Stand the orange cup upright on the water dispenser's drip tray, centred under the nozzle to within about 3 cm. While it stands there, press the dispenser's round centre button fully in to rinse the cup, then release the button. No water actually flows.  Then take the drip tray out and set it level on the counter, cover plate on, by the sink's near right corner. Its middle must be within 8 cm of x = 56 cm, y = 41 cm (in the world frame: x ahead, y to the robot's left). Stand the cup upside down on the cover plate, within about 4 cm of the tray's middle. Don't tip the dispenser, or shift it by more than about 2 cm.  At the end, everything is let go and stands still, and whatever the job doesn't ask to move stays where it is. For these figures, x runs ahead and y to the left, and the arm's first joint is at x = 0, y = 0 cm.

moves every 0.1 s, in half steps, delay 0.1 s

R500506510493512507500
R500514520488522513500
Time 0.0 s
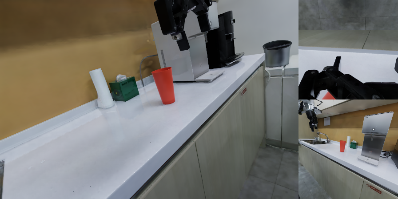C518 R529505343520596519427527437084e622418278

R499520533482534520500
R499526543479542525500
R495528546477546527500
R495530546477546529500
R494528542477546529500
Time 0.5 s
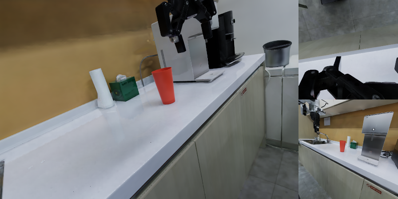C518 R530508348512599506415514449084e621418280

R494528542477548529500
R494526542477548527500
R495526544477548527500
R495526544477548527500
R495526544479548527500
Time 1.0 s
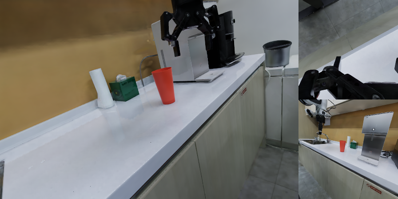C518 R529513356493599489403490477084e619417285

R495526544479548527500
R495526544479548527500
R497526546477548527500
R498526547477548527500
R498526547477548527500
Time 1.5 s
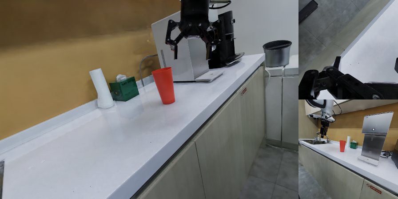C518 R529518363472594479404473508084e618416289

R498526547477548527500
R500526547479546525500
R500526549479546527500
R500526551479544527500
R502526551479544527500
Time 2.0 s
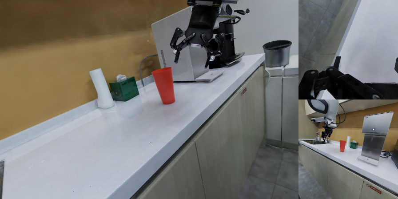C518 R528522371451584477417462540084e617416295

R503526553479544527500
R503526553481544526500
R505526552481544526500
R505526552481544524500
R505526552481544524500
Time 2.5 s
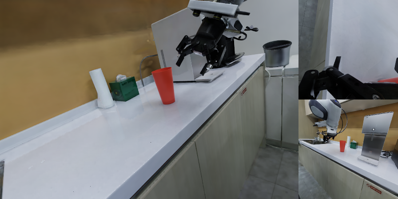C518 R527526379431571482439458567084e615416301

R505526552481544524500
R507528552479544525500
R507528554479546525500
R507528554479546525500
R507526552479544525500
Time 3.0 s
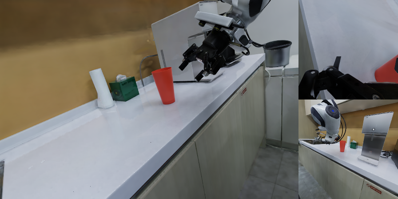C518 R527531388418557494468462587084e611417307

R506526550479544527500
R506524550479542527500
R506522550479542529500
R509522551479544529500
R509522551479544529500
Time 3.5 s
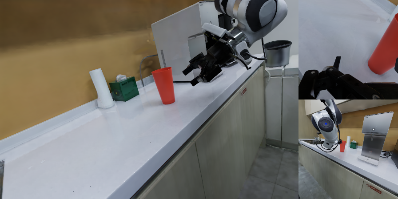C518 R527536396411544512499473596084e607418314

R509522551479544529500
R508514537486530521500
R507512535488528519500
R507510535490528519500
R507508535490528519500
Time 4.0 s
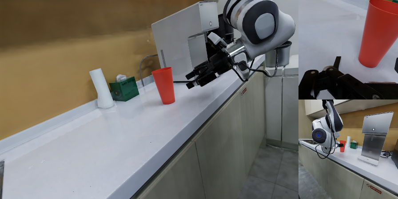C518 R527540403410534528524486596084e603420320

R507506525493520514500
R506506519492518512500
R504504520492518512500
R504504522493518514500
R502506520491518514500
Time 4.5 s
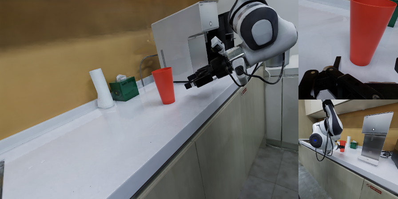C518 R528542407412530538537493593084e601422323

R500506518491518514500
R499504513492514510500
R497500507493508507500
R498496502495504507500
R498494502497504505500
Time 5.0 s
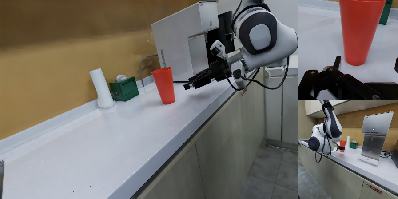C518 R529543410414527543544498590084e599423325

R498494502497504505500
R498494502497504505500
R498496500
hold
hold
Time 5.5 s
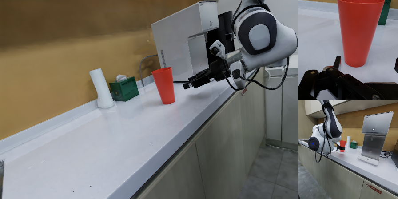C518 R528543410414526544546500589084e599423325

hold
hold
hold
hold
hold
hold
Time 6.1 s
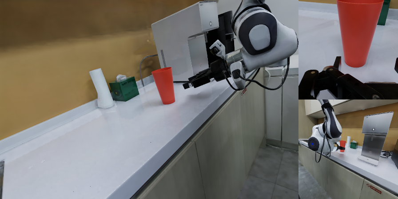C518 R528543410414526544546501589084e599423325

hold
R482502502
R464506503
R440514517
R421522531
R427526533
R426534538503498493500
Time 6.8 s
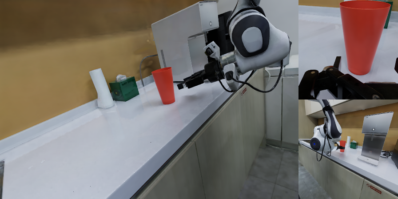C518 R522542411414524545547502588084e597424327

R432536539502498491500
R437534540502498491500
R444532536502498491500
R452530533502498491500
R459528527502500491500
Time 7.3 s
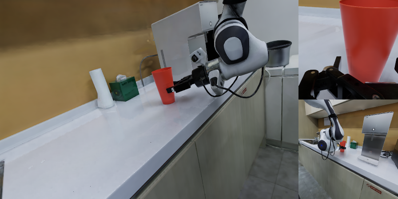C518 R511545416413523544546502589084e591428332

R464524524500500492500
R468522521500500492500
R471520518502500491500
R471520518502500491500
R473520518500500492500
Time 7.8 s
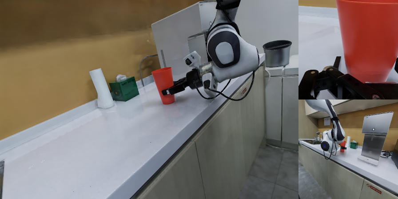C518 R507546418413523544546502589084e588430334

R475520515500500492500
R480518512500500492500
R484516510500500492500
R487516507500500492500
R489514506500500492500
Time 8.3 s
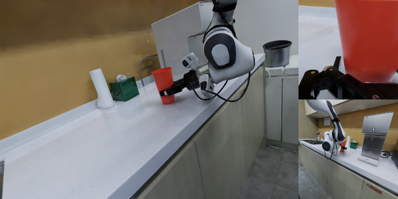C518 R505547420413523544546502589084e587432335

R489514506500500492500
R489514506500500492500
R491510506501498494500
R495508505
R499506504
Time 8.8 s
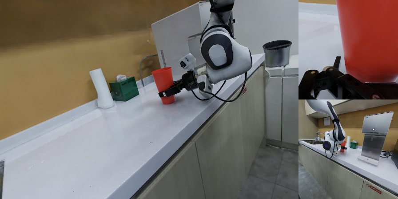C518 R503548420414525544546501589084e586432336

R503504504
R504500501
R504498499
R502498498
R502498498
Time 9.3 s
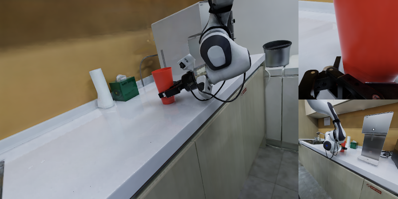C518 R503549421414526544546501589084e585433336

R501496496
R501496496
R501496496502500500460
R502496498502500500460
R502496498500500500460
R502496498500500500460
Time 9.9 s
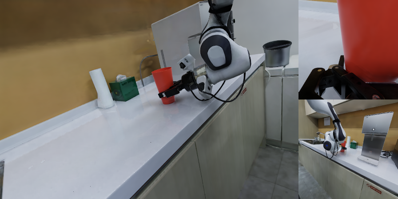C518 R503549421414526544546500589072e585433336

R502496498500500500460
R502496498500500500460
R502474498500500500460
R502454498
R510430500
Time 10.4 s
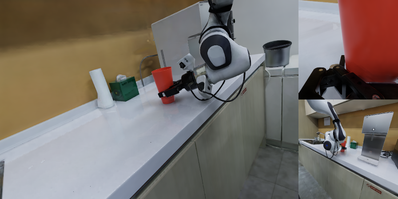C518 R503549421414526544546500589070e585432336

R516412501498502500490
R545430511496508501490
R570454520495512503490
R580478522495512503490
R590496528495512503490
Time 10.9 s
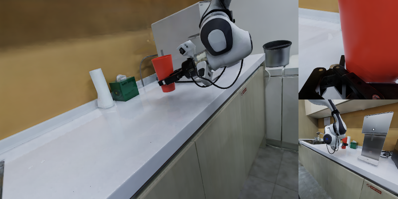C518 R508537424416526547548497588070e591427330

R590502532495512503490
R584500532495512505490
R585498534497512507490
R585494534497512507490
R582494532497512507490
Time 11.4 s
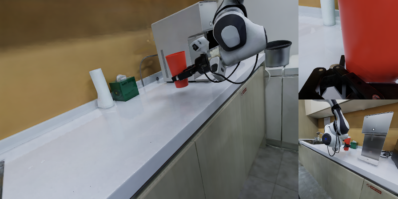C518 R524538431420528554555497583070e595426330

R584494532497512507490
R585492534498512509490
R582494532498512509490
R585494534498512509490
R585494534498512509490
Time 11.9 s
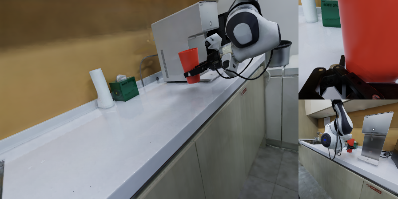C518 R540538439425528560562497578070e599425331

R580496532498512509490
R581496534498512509490
R583498536498512509490
R579500535497512507490
R582504540497512507490
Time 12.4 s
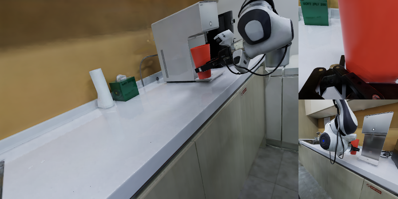C518 R556538446431528567569497573070e602425332

R581506545497510507490
R573506546500510508490
R558514564500508508490
R545524580499504506490
R529532592497502507490
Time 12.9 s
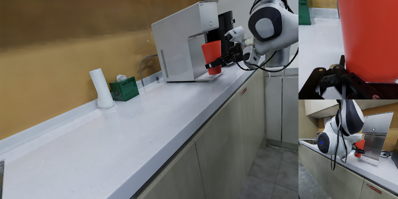C518 R571537452436527572574497567070e605426335

R518536596497500505490
R508532578497498505490
R504528571497498505490
R505524564497498507490
R508520560497498507490
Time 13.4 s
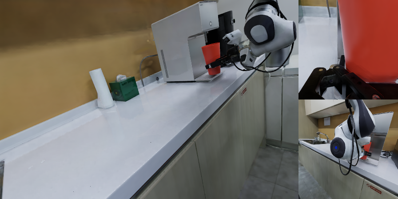C518 R574540464437527572575497567070e603432343

R508518549497498507490
R507516543497498507490
R504514538497498507490
R503514534497498507490
R503514534497498507490
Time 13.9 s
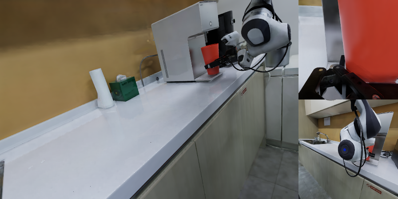C518 R575541471436527572574497567070e602435348

R503514532497500507490
R505514532497500507490
R504514528497500507490
R503514524497498507490
R502512518497498507490
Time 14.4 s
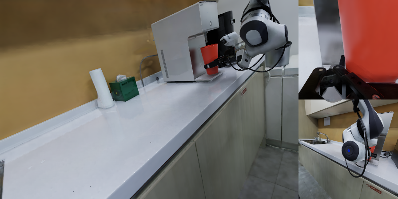C518 R576542474436527572575497567070e601437350

R501512514497498507490
R500510512497500507490
R500510510497500507490
R500510510
R499508506
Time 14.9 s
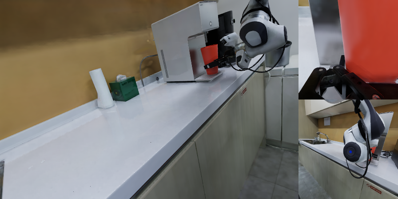C518 R576543476436527572575499567070e601438351

R499504504
hold
R496498499
R498498498
hold
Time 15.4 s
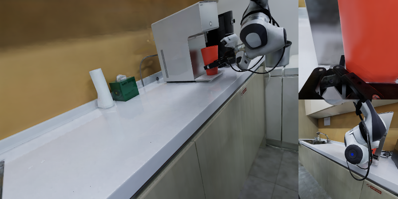C518 R576544477435526572574501567070e602439352

hold
hold
hold
R500498498502500498514
R500498498502500498514
R500498498502500498514
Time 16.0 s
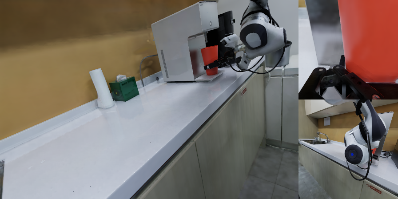C518 R576544477435526572574501567072e602439352

R500498498502500498509
R513492483
R526488468
R546482448
R561476428
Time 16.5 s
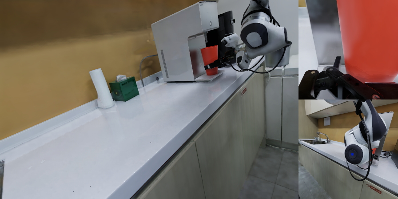C518 R577543476435526572574500567084e602438351

R556474427
R559456420505496497460
R558440414511494494460
R546412427517488484460
R534388440524484477460
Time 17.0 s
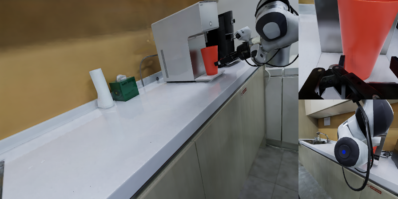C518 R587540467435528571574498568072e607433346

R521374453529480472460
R514374460530480467460
R511380465529480463460
R512386467529480463467
R510388469529480463476
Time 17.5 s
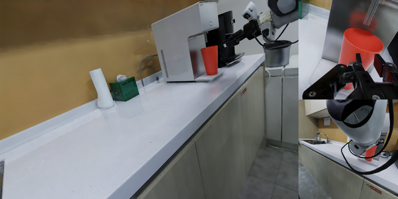C518 R592516461431529567560471574019e613423329

R510390471529480463486
R511394473527480464495
R510398478528482466500
R507432484519488476500
R502464489512494487500
